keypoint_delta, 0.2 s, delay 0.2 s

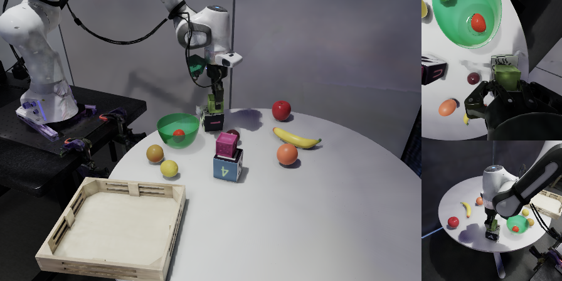R 24 616 1135, 0 100 0, -14 0 99, 48. Camera 721, 0 57 82, 100 0 0

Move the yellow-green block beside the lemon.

R494498498495500540506500461
